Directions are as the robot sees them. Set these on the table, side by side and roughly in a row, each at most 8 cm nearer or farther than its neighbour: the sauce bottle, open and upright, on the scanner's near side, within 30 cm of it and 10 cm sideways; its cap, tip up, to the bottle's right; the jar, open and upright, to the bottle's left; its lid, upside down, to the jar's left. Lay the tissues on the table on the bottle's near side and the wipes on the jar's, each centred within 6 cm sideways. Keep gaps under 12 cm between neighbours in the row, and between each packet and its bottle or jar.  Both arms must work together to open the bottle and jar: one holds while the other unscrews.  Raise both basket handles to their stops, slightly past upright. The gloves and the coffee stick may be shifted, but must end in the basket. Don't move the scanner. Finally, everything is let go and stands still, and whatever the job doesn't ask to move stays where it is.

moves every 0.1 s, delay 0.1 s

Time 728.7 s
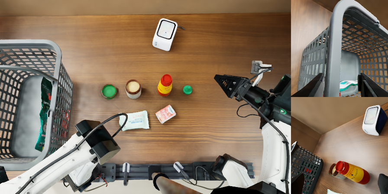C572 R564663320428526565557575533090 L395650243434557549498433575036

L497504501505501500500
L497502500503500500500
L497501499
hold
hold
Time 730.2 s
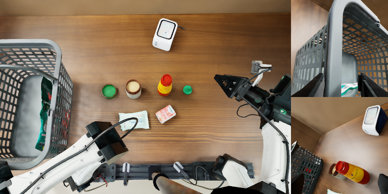C572 R564663320428526565557575533090 L393655247433553552500430572036

L502485506
L502477507
L501469507499500503500
L501463509499500505500
L501460511499500505500
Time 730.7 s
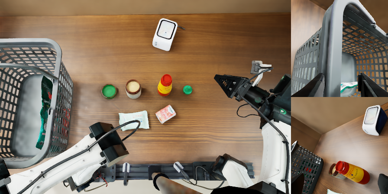C572 R564663320428526565557575533090 L393651248433555551498431572036

L502459514499499505500
L502460515498499505500
L502463516498498505500
L502463516498497505500
L503466517498495505500
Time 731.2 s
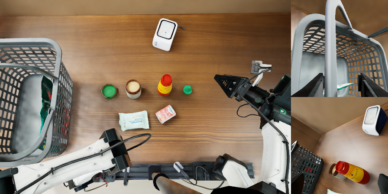C572 R564663320428526565557575533090 L393636254431550552507433574036

L502467518498494505500
L502470517498492504500
L501472515498490504500
L499474513497489504500
L497474511497487505500
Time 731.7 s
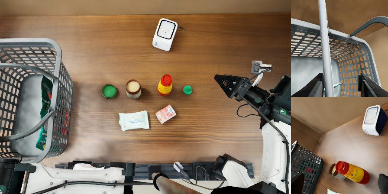C572 R564663320428526565557575533090 L394626267431547555515436575036

L494475511498486507500
L490478511498485507500
L489481511498485507500
L488481511498485508500
L488482512498485508500
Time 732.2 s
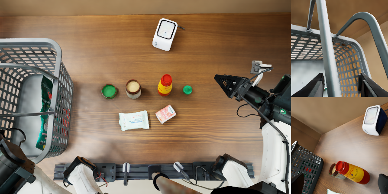C572 R564663320428526565557575533090 L396620280429545554519439577036

L488483511499486509500
L488484504500487508500
L490485501500488507500
L492486500500489507500
L493488503500491507500
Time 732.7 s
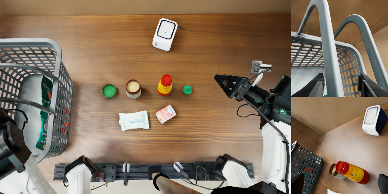C572 R564663320428526565557575533090 L394619288424543548518443580036

L493488502500492506500
L494489500500492506500
L495490500501493505500
L495490500501494504500
L495491501501494503500
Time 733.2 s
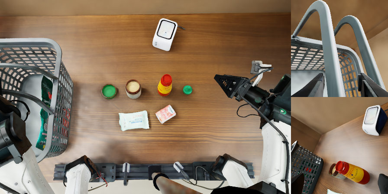C572 R564663320428526565557575533090 L394619292421541546518444581036

L496491500501495503500
L496490498501495503500
L496490495501495504500
L497489494501495504500
L497490494501495503500
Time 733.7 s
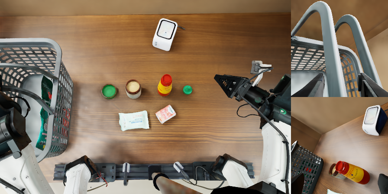C572 R564663320428526565557575533090 L393619294421541545518444581036

L497490494501495503500
L497490494501496503500
L498493495501497502500
L499496497
L500498499
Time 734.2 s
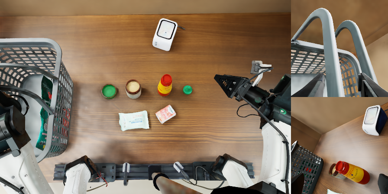C572 R564663320428526565557575533090 L392618293418539542516445582036

hold
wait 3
L501500496
L501500492
L507490486
L514479480
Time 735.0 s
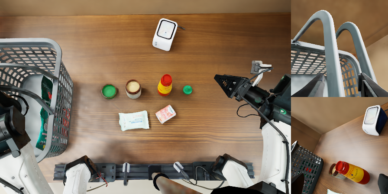C572 R564663320428526565557575533090 L392617292418540541515445582036

L520473477
L522475475503500501500
L522474486499504504506
L520469496496507508506
L520465503494509510531
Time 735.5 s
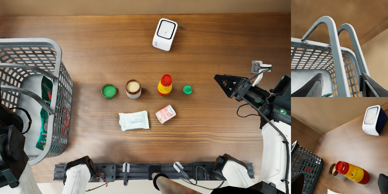C572 R564663320428526565557575533090 L402607284420539546520446582040

L518469508489510511529
L509482508490506509513
L501492504493501506500
L498500499495499504500
L498500499497499503500
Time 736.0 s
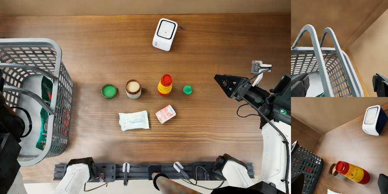C572 R564663320428526565557575533090 L408597286422535552534453582070

L498501499497500502500
L499502500497500501500
L499502500
hold
hold
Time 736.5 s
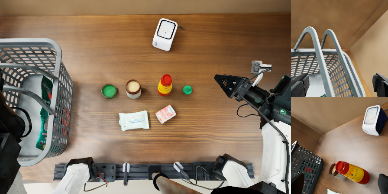C572 R564663320428526565557575533090 L408596286421534551534455582070

hold
L500502501
hold
hold
hold
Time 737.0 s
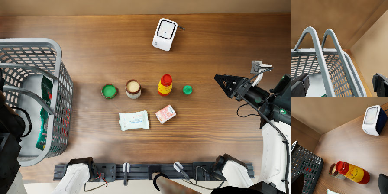C572 R564663320428526565557575533090 L408597286421535551535456583070

hold
hold
hold
hold
hold
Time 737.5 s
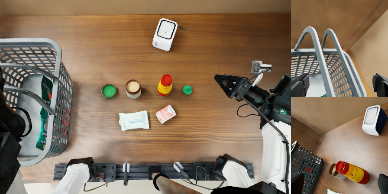C572 R564663320428526565557575533090 L408597286421535551535456583070

hold
hold
hold
hold
hold
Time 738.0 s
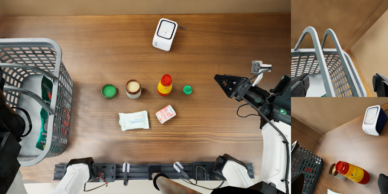C572 R564663320428526565557575533090 L408597286421535551535456583070

done
